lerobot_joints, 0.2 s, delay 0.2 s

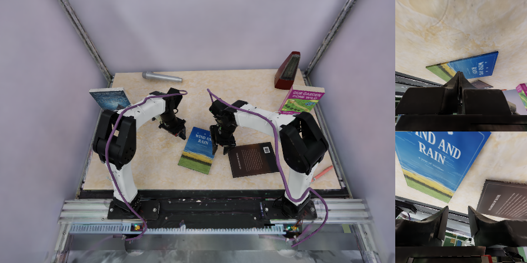R joints 39 109 78 -52 -12 35, 234 -45 66, -6 23 -97, 8 -97 -24, 44. L joints -23 112 80 -57 6 -78, 310 120 60, -3 -11 -99, 82 -57 4, 0. Camera -108 20 863, 48 3 -87, 0 -100 -4
{"right_j1.pos": 39.2, "right_j2.pos": 109.3, "right_j3.pos": 78.0, "right_j4.pos": -52.2, "right_j5.pos": -11.6, "right_j6.pos": 34.7, "right_grip.pos": 49, "left_j1.pos": -23.1, "left_j2.pos": 111.6, "left_j3.pos": 80.4, "left_j4.pos": -57.1, "left_j5.pos": 6.1, "left_j6.pos": -78.3, "left_grip.pos": 0}

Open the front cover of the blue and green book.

{"right_j1.pos": 40.2, "right_j2.pos": 110.4, "right_j3.pos": 78.8, "right_j4.pos": -50.3, "right_j5.pos": -10.1, "right_j6.pos": 35.9, "right_grip.pos": 50, "left_j1.pos": -24.5, "left_j2.pos": 115.1, "left_j3.pos": 85.4, "left_j4.pos": -66.4, "left_j5.pos": 0.3, "left_j6.pos": -88.9, "left_grip.pos": 0}
